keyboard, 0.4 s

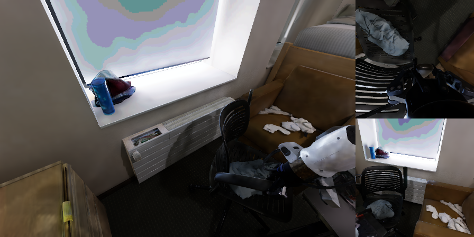R 368 571 250, -18 98 10, -52 0 -85, 52. Camera 570, 1 66 76, 100 -2 0

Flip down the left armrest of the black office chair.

> d10 f44 s7 k2 l3 x40
